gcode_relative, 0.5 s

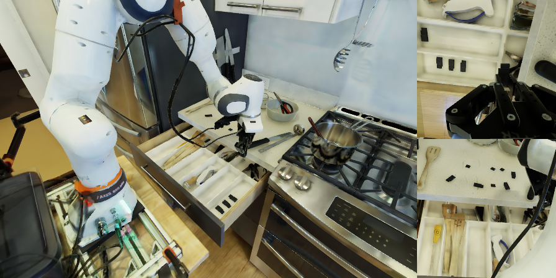R 511 -168 31, -1 -1 -100, 100 10 -1, 18. Camera -77 -525 638, 56 55 -62, 69 -72 -1

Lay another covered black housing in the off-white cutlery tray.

G91 G1 X-40.8 Y-34.7 Z-109.0 A-0.1 B0.1 C-3.1 S0.0
